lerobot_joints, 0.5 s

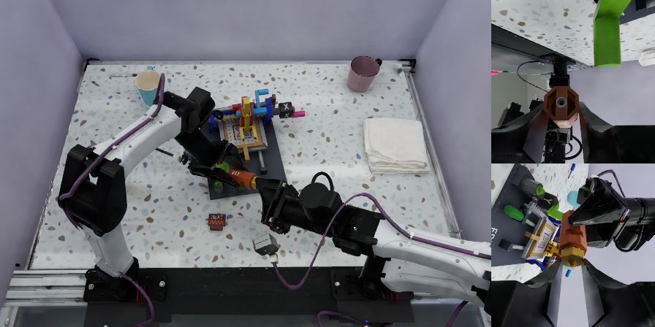R joints 61 53 28 1 1 -101, 191 -26 185, 45 80 -41, 2 44 90, 26. L joints -29 103 83 -69 40 -90, 226 26 161, -30 -57 -76, 88 -48 1, 36. Camera -168 10 949, 48 0 -88, -1 -100 0
{"right_j1.pos": 61.5, "right_j2.pos": 52.7, "right_j3.pos": 28.1, "right_j4.pos": 1.0, "right_j5.pos": 0.6, "right_j6.pos": -101.1, "right_grip.pos": 30, "left_j1.pos": -29.1, "left_j2.pos": 102.9, "left_j3.pos": 82.6, "left_j4.pos": -68.7, "left_j5.pos": 40.1, "left_j6.pos": -90.0, "left_grip.pos": 42}

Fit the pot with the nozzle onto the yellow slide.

{"right_j1.pos": 60.8, "right_j2.pos": 54.0, "right_j3.pos": 32.3, "right_j4.pos": -1.9, "right_j5.pos": -0.5, "right_j6.pos": -73.8, "right_grip.pos": 0, "left_j1.pos": -29.5, "left_j2.pos": 102.9, "left_j3.pos": 82.7, "left_j4.pos": -69.0, "left_j5.pos": 40.2, "left_j6.pos": -90.3, "left_grip.pos": 0}
